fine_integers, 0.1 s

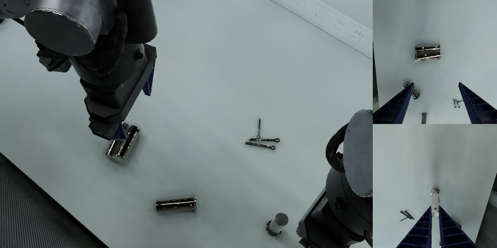R 384 -257 126, -1 2 -100, -100 2 1, 14. L 362 46 112, 4 -2 -100, 97 25 3, 81. Camera 177 -207 717, 33 27 -91, 63 -78 0
38398,-25675,12630,-21935,22387,247,1351,36161,4583,11197,18934,24534,162,8137

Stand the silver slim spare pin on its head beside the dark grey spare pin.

37969,-26253,10664,-22171,22269,-52,0,35779,4599,10571,19214,25106,567,8169
